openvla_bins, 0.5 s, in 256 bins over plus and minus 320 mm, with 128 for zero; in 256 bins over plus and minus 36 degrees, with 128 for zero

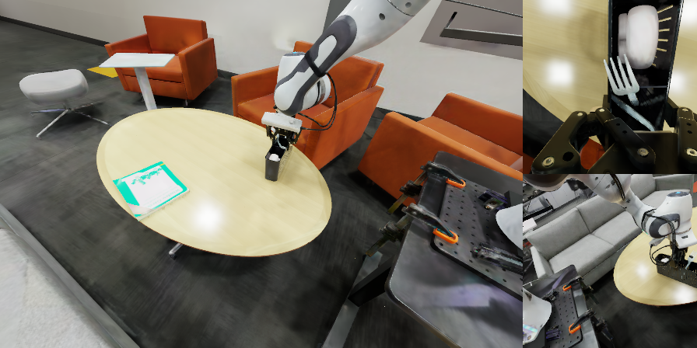R 83 -118 816, -5 71 71, -93 -29 23, 62. Camera 585, 5 -71 -70

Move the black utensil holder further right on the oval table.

128 128 128 128 130 129 254
